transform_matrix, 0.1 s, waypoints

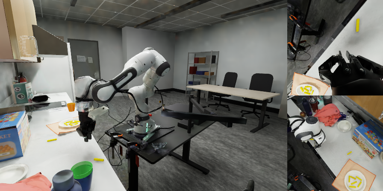R 509 91 203, 0 1 -100, 88 47 0, 26. Camera 811 850 612, -68 -70 -21, -71 70 0
matrix: -0.473 0.881 0.000 0.509 0.881 0.473 0.005 0.091 0.005 0.002 -1.000 0.203; gripper: 0.026

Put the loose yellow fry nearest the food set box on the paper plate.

matrix: -0.458 0.889 0.000 0.515 0.889 0.458 -0.004 0.154 -0.003 -0.002 -1.000 0.205; gripper: 0.031
